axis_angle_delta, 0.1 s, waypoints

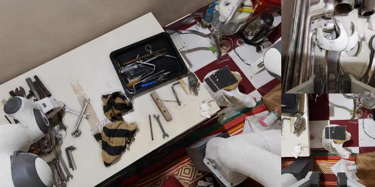R 219 -573 297, -1 0 -100, -6 -100 0, 23. L 555 328 21, 0 0 -100, 15 -99 0, 23. Camera 170 18 1015, 26 -15 -95, -50 -87 0

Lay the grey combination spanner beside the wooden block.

right position: -0.1 0.0 0.0; rotation: 0.61 -0.79 0.08 0.3
left position: 0.0 0.0 0.0; rotation: -0.43 0.05 -0.90 0.5; gripper: 2.3
